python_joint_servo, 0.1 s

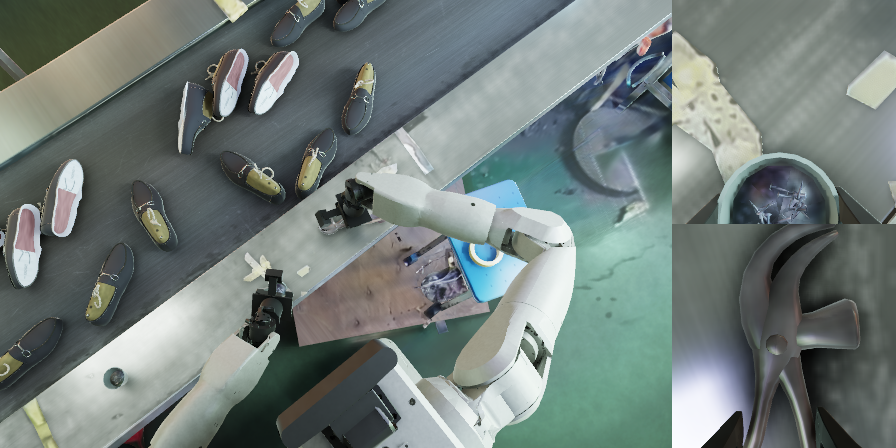R joints -21 -58 42 102 14 -44 70, 487 -306 21, 3 14 -99, 96 -27 -1, 34. L joints 41 42 -83 -114 74 38 -35, 443 -27 27, 42 -43 -80, -71 -70 0, 50. Camera 158 -1 1404, 24 -19 -95, -62 -79 0
right.servo_j([-0.360, -1.009, 0.725, 1.777, 0.236, -0.770, 1.220])
right.gripper.move(0.034)
left.servo_j([0.714, 0.740, -1.440, -1.989, 1.291, 0.661, -0.611])
left.gripper.move(0.050)

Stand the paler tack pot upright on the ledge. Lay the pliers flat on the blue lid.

right.servo_j([-0.357, -1.007, 0.723, 1.778, 0.237, -0.767, 1.209])
right.gripper.move(0.000)
left.servo_j([0.726, 0.739, -1.442, -1.984, 1.299, 0.662, -0.608])
left.gripper.move(0.038)
